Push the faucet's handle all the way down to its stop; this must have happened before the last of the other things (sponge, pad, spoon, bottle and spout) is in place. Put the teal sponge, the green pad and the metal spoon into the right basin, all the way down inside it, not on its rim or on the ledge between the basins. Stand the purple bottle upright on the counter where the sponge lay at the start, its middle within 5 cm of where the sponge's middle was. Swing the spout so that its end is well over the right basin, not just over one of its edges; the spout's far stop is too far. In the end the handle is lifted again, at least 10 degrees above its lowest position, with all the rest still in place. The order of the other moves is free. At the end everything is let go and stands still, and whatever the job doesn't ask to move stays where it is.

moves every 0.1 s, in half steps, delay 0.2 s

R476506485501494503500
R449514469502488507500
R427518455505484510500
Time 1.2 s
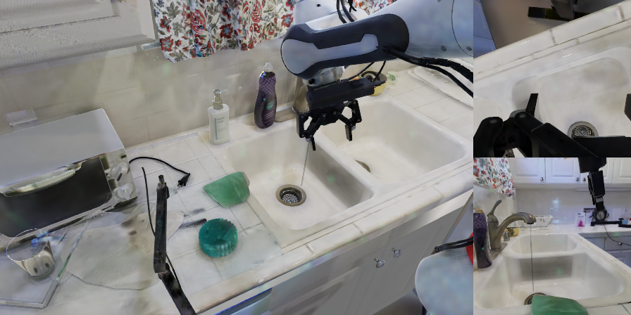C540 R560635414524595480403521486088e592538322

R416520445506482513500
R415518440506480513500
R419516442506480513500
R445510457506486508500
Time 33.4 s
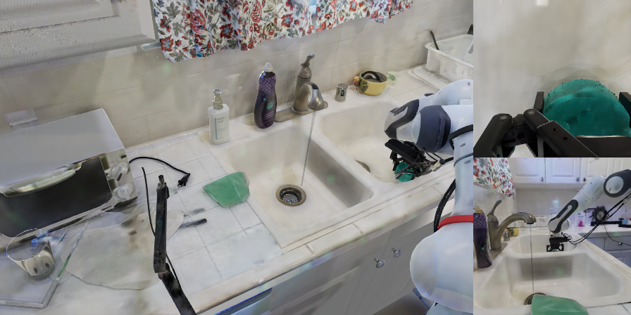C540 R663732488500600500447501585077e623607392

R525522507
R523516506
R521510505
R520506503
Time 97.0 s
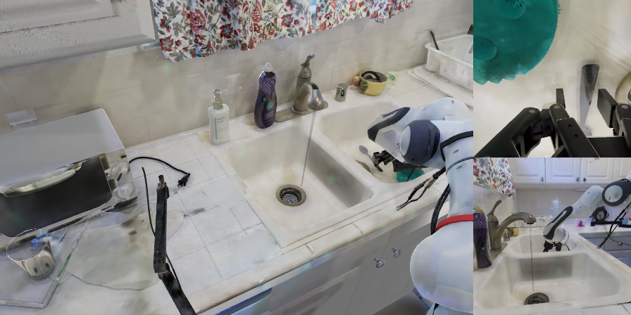C540 R649735514491590542402499481040e620617394

hold
R497454484
R494406470
R481368446496496501508
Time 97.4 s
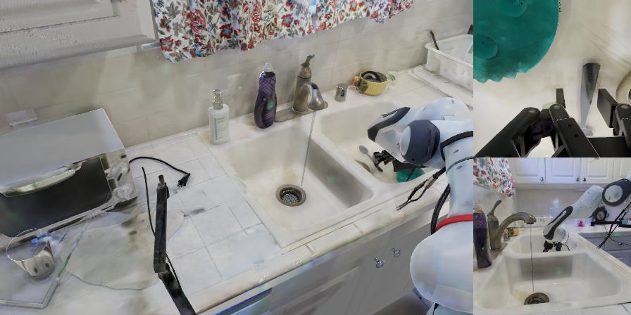C540 R650734514492590542402500481040e620614393

R465342424491494501508
R465378424490494503510
R455384406489494502500
R447388392487494502500
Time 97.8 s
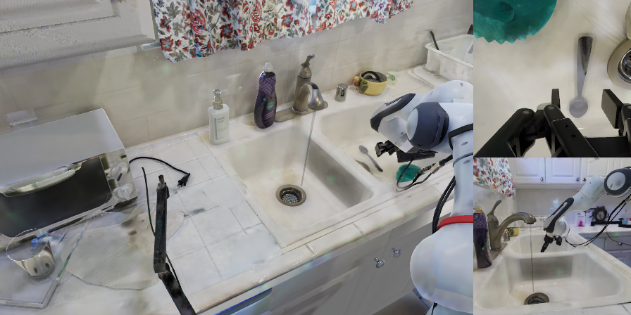C540 R649716513493590544402502480049e619600391

R440378381487492502500
R453402399487494502500
R455394393487494500500
R455390387485494499508
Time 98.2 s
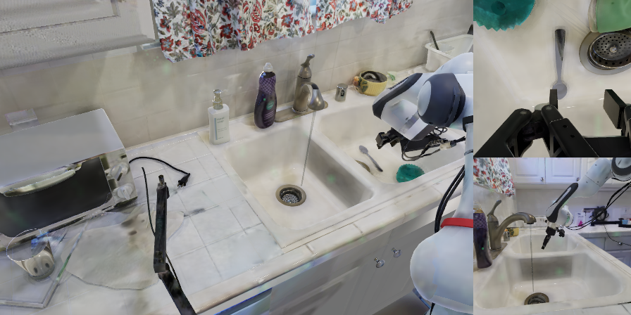C540 R642701504491591541403501477052e616582385

R449378380485494499508
R458404398487498502509
R449398399487500502500
R441396396487500502500
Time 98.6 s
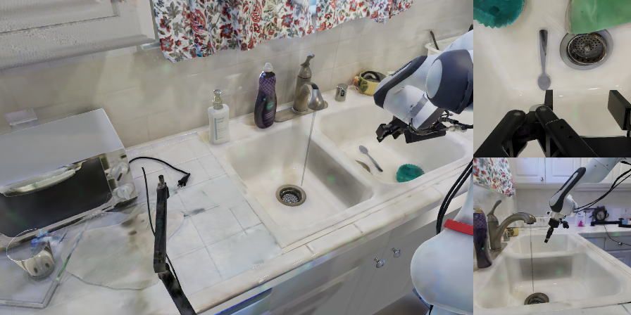C540 R636686495491592538404502472061e611567376

R425388395490496503505e469400385
R408378395495492507505
R431408412497494508507
R424412414499494508500
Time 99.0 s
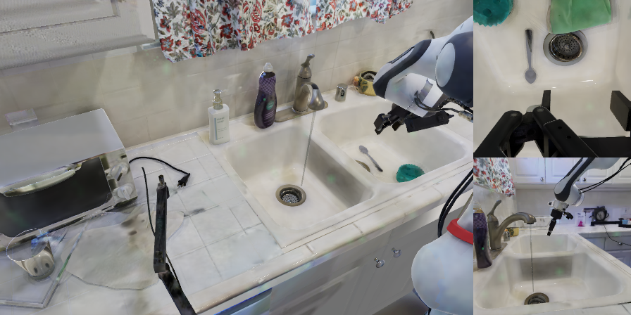C540 R626671487490593536405502469068e606555365

R415414417502492507500
R393408418502490507500
R379400417503488510500
R374394417503488510508
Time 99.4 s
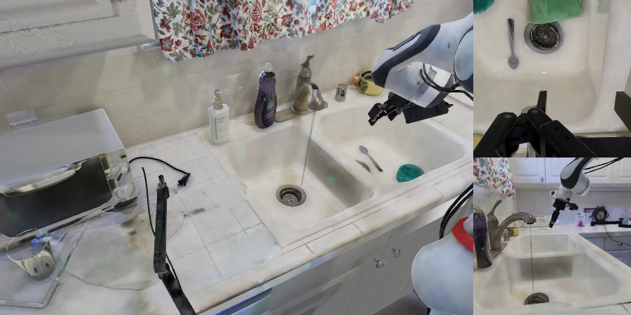C540 R615658481486591539407501464072e604547352

R377394416503488510508
R377400429503488510510
R375408441506488508500
R386430462504488508505
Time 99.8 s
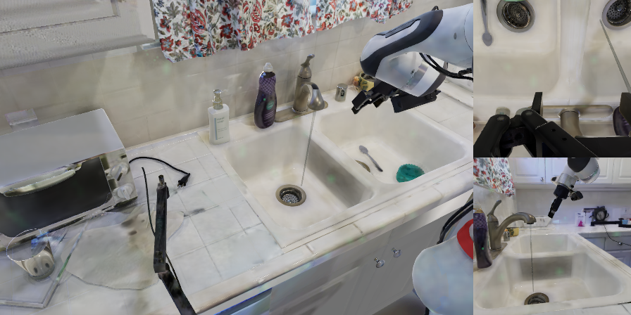C540 R595641474480588542410501456080e600541339

R399450479502490507500
R412464492500492506500
R437478497498496506500
R440482515500496506500
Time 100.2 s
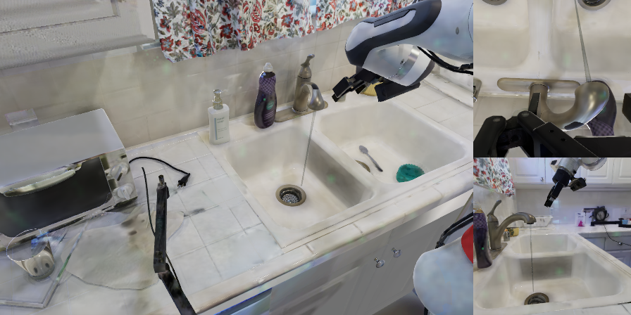C540 R577631473475586545414501449085e598539332

R436484530500496506500
R427486544500494506500
R438492542500496506500
R438498550500496506500
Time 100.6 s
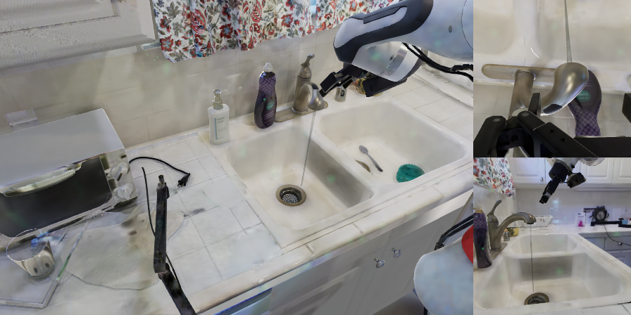C540 R567627476471584546416501445085e597540334

R437500558500496506500
R428498566502494507500
R439500559502496507500
R441508564
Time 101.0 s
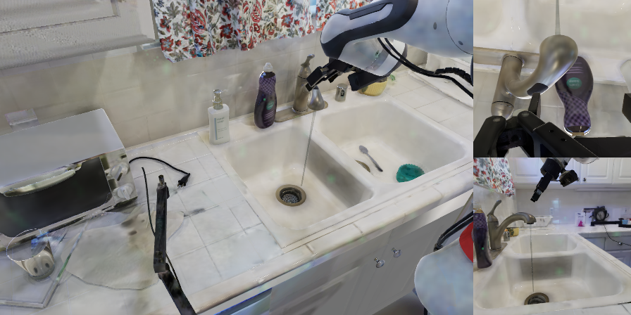C540 R558626482468583546419501442085e595542340

R443516571501500504500
R439520576
R448520569
R454524564
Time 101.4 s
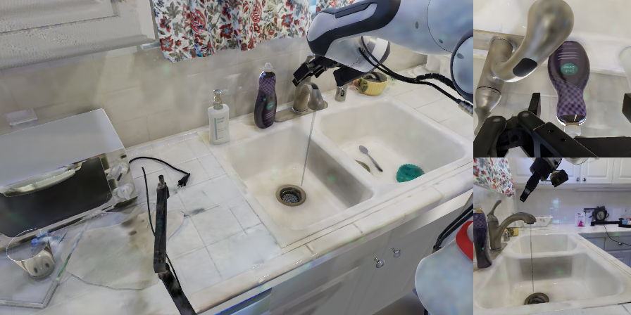C540 R550627489467582546420501440085e593545347

R465522558
R471520553
R475518546
R480516539
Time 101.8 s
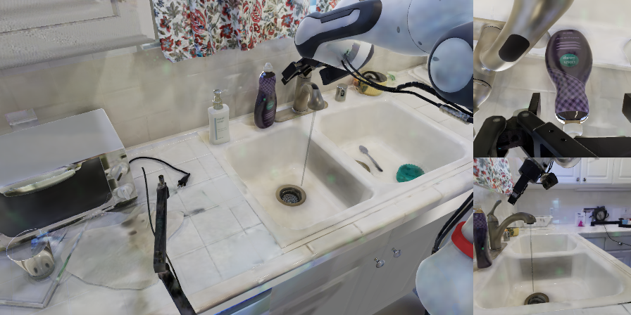C540 R544631498466582546420501440085e591549356

R484514534
R486512529
R486510527
R487508525
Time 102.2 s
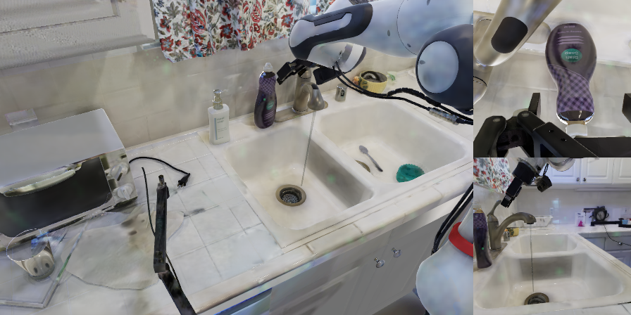C540 R542633501466582546420500440085e591552360

R488508523
R491508520
R495506515
R499504510
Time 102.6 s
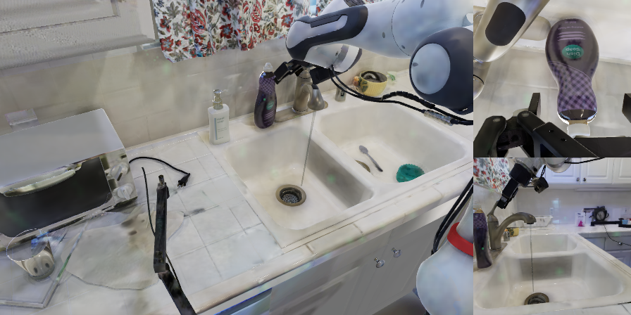C540 R540634504466582546420500440085e590553362

R499502508
R500502506
R501502504
hold
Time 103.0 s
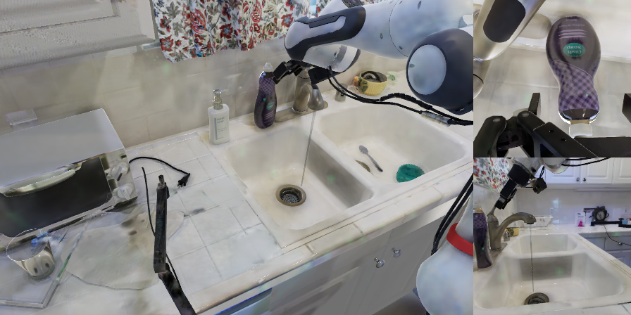C540 R540634505466581547419500441085e589554363

hold
hold
hold
hold
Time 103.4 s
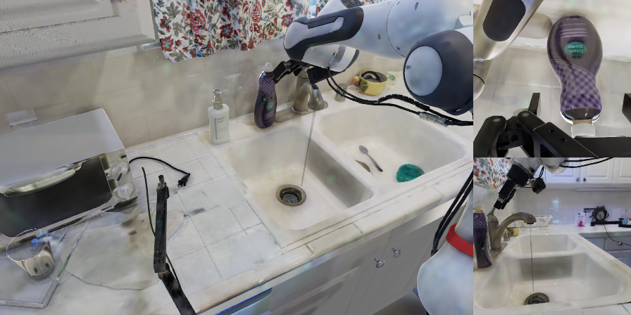C540 R540634505466582547419500441085e589555364

hold
hold
hold
R480516514
